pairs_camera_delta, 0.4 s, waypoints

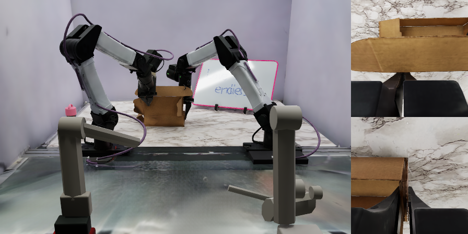R 39 -7 1481, -3 88 47, 100 3 0, 8. L -117 -67 1395, 3 39 92, 100 1 -3, 0. Camera 461, 0 -96 -29

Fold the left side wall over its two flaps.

R: position x=+2 y=+4 z=-1 rotation rx=+0.2 ry=-2.1 rz=-2.0 grip=-8 | L: position x=-6 y=-14 z=-30 rotation rx=-8.7 ry=+0.7 rz=-0.1
